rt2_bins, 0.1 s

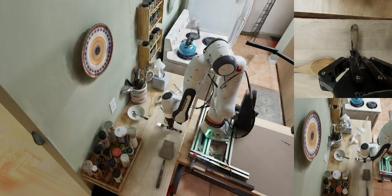R 255 112 35, -21 0 -98, -5 100 1, 10. Camera 134 843 1193, 27 -60 -75, -91 -42 0

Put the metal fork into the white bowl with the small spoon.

0 145 130 136 132 133 110 255
